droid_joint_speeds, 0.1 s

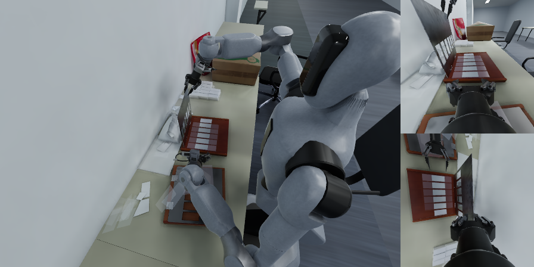R joints -115 -20 89 100 12 -21 -68, 536 -364 250, 42 5 -90, 90 10 43, 22. L joints 44 -67 9 -100 -4 30 48, 395 -141 33, 10 -85 -52, -99 -12 0, 90. Camera 224 486 876, 18 -66 -73, -96 -26 0

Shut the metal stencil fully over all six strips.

[0.32, 0.94, -0.05, 0.87, -0.47, -0.06, -0.14, 0.85, 0.00, 0.00, 0.00, 0.00, 0.00, 0.00, 0.00, 0.00]
